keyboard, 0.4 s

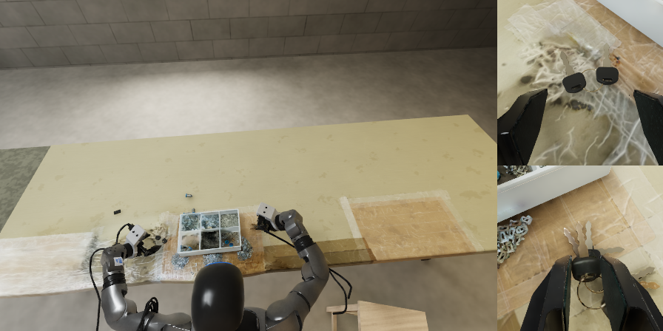R 22 923 480, -65 72 25, 37 1 93, 20. L -390 933 423, 49 64 59, 77 0 -64, 66. Camera 963, -2 76 65, 100 3 0

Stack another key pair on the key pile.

R> a5 f5 w6 x20
